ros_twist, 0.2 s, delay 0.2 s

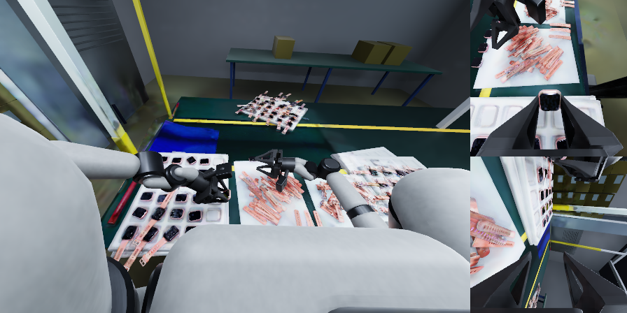R 462 -50 125, 22 95 -24, 1 24 97, 56. L 319 77 120, 2 -70 -71, -100 -5 1, 36. Base. Camera 60 56 567, 70 -2 -71, 1 -100 4

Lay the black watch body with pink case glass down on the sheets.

right_twist: {linear: {x: -0.052, y: 0.008, z: 0.005}, angular: {x: 0.24, y: 0.01, z: 0.00}}
right_gripper: {position: 0.057}
left_twist: {linear: {x: 0.054, y: -0.020, z: 0.017}, angular: {x: -0.34, y: 0.00, z: -0.02}}
left_gripper: {position: 0.025}
cmd_vel: {linear: {x: 0.000, y: 0.000}, angular: {z: 0.00}}
